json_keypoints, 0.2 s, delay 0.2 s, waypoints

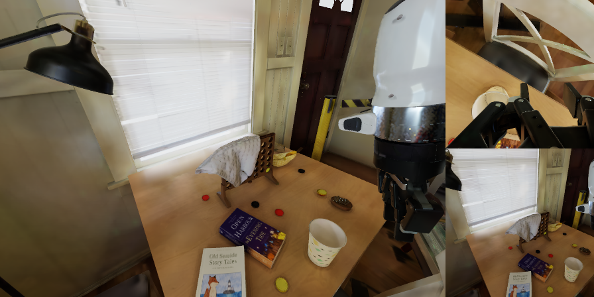R 295 121 257, -22 7 -97, -5 100 8, 43. Camera 469 432 532, 42 -78 -47, -89 -44 -5
{"arm": {"points": [321.3, 112.7, 373.8, 297.0, 89.3, 254.4, 293.7, 152.5, 259.6]}}

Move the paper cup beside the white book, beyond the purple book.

{"arm": {"points": [341.9, 42.6, 334.5, 323.7, 25.6, 213.3, 334.1, 84.3, 218.3]}}
